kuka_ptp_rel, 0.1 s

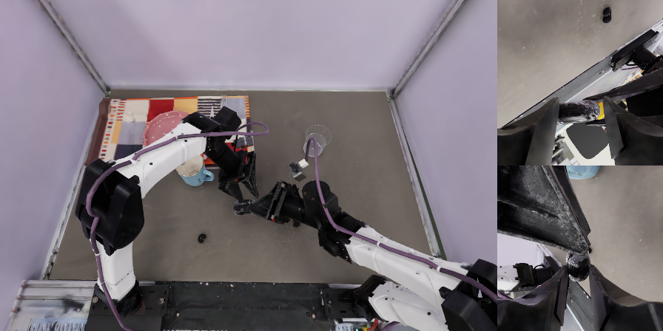R joints 38 73 26 22 -19 59, 223 -21 134, 46 79 -41, 12 -51 -85, 25. L joints -33 118 96 -61 38 -29, 264 -2 126, -27 -56 -78, -1 -81 59, 51. Camera 12 -10 801, 45 1 -89, 1 -100 0

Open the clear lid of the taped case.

R: PTP_REL {A1 -0.09, A2 0.01, A3 0.00, A4 0.00, A5 -0.16, A6 -0.04}
R: GRIP(9.4)
L: PTP_REL {A1 0.07, A2 0.11, A3 0.09, A4 0.02, A5 0.05, A6 0.15}
L: GRIP(83.7)
